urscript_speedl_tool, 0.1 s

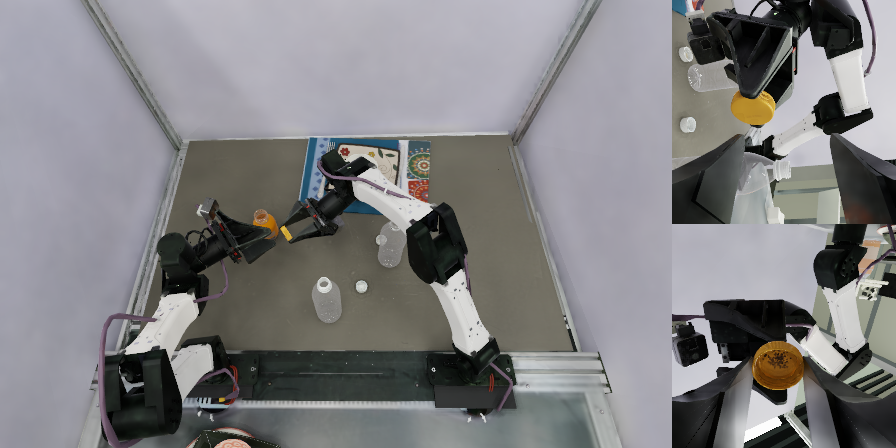R -139 766 420, -77 44 -46, 55 12 -82, 39. L -189 731 392, 83 -1 56, 7 -99 -12, 71. Camera 964, -4 87 50, 100 4 0

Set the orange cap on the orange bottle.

speedl(in_tool([0.005, 0.001, -0.003, 0.00, 0.00, 0.00]), a=5) # right
rq_move(158) # right
speedl(in_tool([0.000, 0.000, 0.000, 0.00, 0.00, 0.00]), a=5) # left
rq_move(48) # left
